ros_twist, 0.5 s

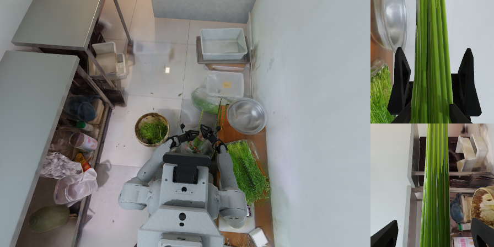R 478 -99 253, 71 70 0, 0 -1 -100, 69. L 431 -73 251, 42 -91 -2, 0 -2 100, 31. Camera 57 7 1490, 34 1 -94, 8 -100 1

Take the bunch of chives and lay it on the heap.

right_twist: {linear: {x: 0.017, y: 0.021, z: -0.001}, angular: {x: 0.00, y: 0.01, z: 0.01}}
right_gripper: {position: 0.053}
left_twist: {linear: {x: 0.000, y: 0.000, z: 0.000}, angular: {x: 0.00, y: 0.00, z: 0.00}}
left_gripper: {position: 0.025}
